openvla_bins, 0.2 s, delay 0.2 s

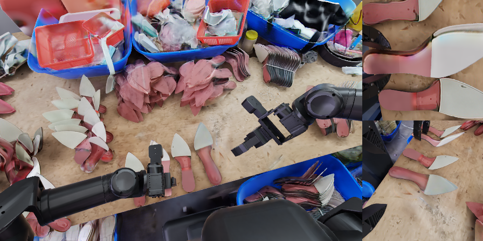R 218 108 707, -42 49 76, 70 -36 62, 94. L -68 270 774, 7 39 92, 99 -12 -2, 51. Camera 856, -1 -42 -91

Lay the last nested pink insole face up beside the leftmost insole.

128 128 128 128 128 128 255 128 131 133 128 128 128 98
